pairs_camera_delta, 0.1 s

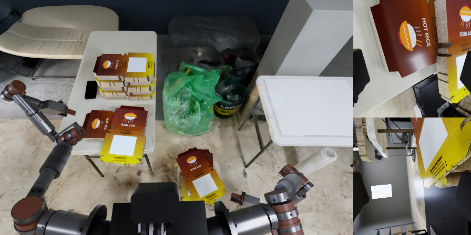R 354 500 1290, -92 -21 32, 13 60 79, 72. L -599 -22 1147, 52 27 81, 85 -7 -52, 72. Camera 1169, 2 -55 -84

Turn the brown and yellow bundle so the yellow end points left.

R: position x=+0 y=+0 z=+0 grip=+1 | L: position x=+3 y=+0 z=+0 rotation rx=+0.0 ry=-0.3 rz=+0.4
